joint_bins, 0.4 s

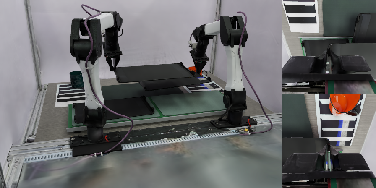R joints -1 105 89 -48 3 0, 419 -318 124, 44 -5 -90, -3 -100 3, 10. L joints -25 81 84 -64 -12 -23, 290 190 219, 51 -3 -86, 1 -100 3, 10. Camera -914 343 565, 90 -22 -38, -24 -97 0

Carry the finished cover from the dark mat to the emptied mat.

114 95 90 132 121 117 0 128 128 128 128 128 128 0
